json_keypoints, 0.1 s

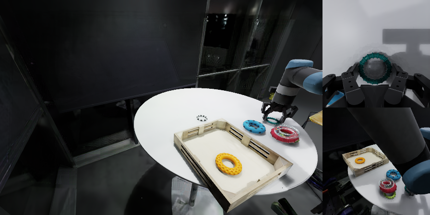R 491 -239 23, 0 -1 -100, -82 -58 0, 60. Camera 292 558 430, 76 -43 -49, -50 -87 -2
{"arm": {"points": [490.8, -238.4, 142.8, 523.8, -216.3, 22.7, 458.1, -262.7, 23.0]}}

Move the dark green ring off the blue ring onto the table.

{"arm": {"points": [489.4, -239.6, 137.0, 505.7, -228.7, 16.9, 472.8, -251.9, 17.1]}}
